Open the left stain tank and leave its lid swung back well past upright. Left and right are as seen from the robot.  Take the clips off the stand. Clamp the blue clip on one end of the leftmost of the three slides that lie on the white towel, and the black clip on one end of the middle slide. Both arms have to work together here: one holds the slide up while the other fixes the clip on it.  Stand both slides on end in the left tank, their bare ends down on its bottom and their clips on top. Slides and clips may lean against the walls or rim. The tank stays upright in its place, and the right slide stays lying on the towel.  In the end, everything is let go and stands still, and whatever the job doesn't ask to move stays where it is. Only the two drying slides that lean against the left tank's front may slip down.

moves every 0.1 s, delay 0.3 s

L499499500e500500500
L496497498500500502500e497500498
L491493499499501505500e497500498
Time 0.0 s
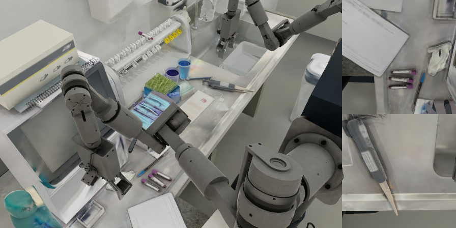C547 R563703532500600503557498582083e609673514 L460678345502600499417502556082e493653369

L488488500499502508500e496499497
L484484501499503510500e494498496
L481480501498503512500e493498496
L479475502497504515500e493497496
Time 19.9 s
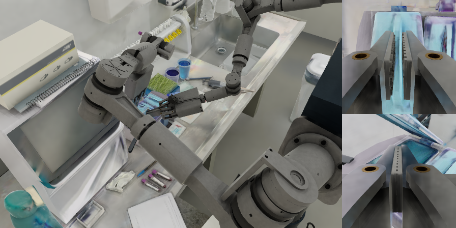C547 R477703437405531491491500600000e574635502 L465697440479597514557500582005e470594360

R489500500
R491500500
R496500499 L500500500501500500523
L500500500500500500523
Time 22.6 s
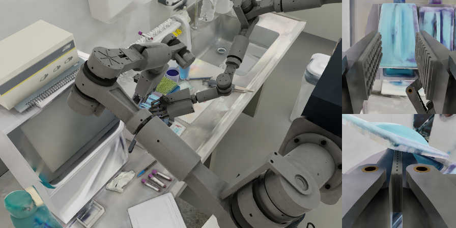C547 R470703437405531491491500600000e572635499 L472686435467592523557500582027e470584355

R491499506 L505498495503501504500
R489499507 L504498495502500504500
R489499508 L505498495502500504500
R492499507 L504499497502501503500e498507501
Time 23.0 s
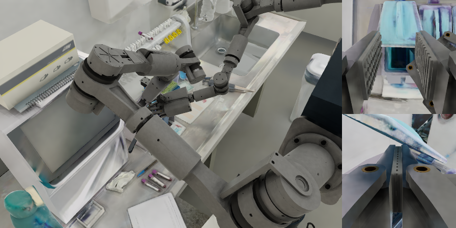C547 R467703438405531491490500600000e572634499 L476685432458586529557500582027e470582355

R492499506 L502500498e496509499
R491499506 L503501499
R492500506 L502500499501500501500
R493500505 L501499499
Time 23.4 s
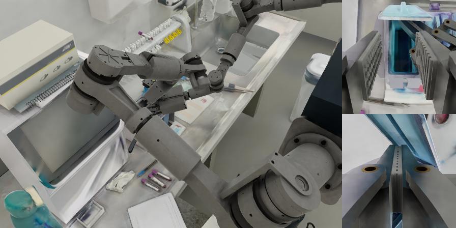C547 R462703441405531491490500600000e572633499 L476683430454583532557500582027e470583355

R494499504 L502500499
R496499503 Le497509500
R496499503 Le496510499
R495500503
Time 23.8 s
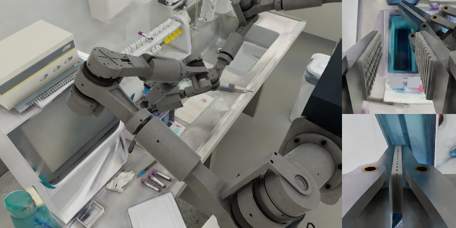C547 R460703443405531491490500600000e572633499 L476683430453582532557500582027e469584355

R495500503
R496499503
R496499503
R496500503 Le496511499
